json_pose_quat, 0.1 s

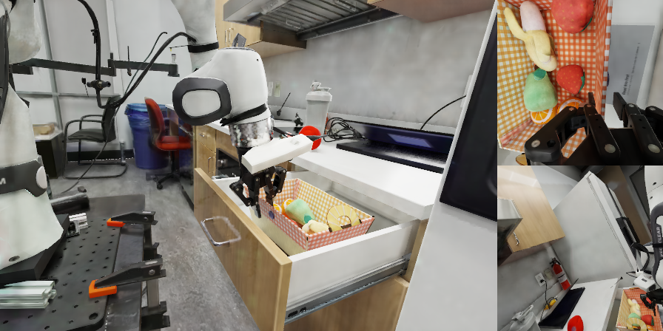R 460 0 122, 25 2 -97, -96 -10 -25, 32. Camera 222 -464 378, 37 89 -28, 93 -37 6
{"arm": {"position": [0.460, 0.000, 0.122], "rotation": [0.092, -0.735, 0.666, -0.084], "gripper": 0.032}}

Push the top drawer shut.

{"arm": {"position": [0.440, -0.002, 0.178], "rotation": [0.082, -0.717, 0.688, -0.072], "gripper": 0.031}}
